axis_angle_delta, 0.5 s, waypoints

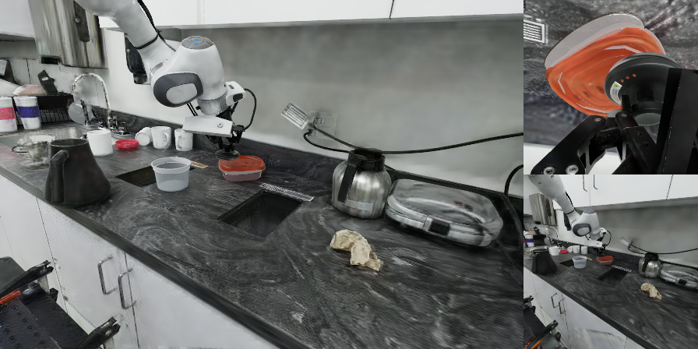R 699 24 121, 53 17 -83, -30 95 0, 37. Camera 46 -507 348, 80 48 -36, 53 -84 7

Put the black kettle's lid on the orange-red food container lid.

position: 5.4 -1.2 -1.3; rotation: 0.12 -0.22 0.97 3.5; gripper: 0.0
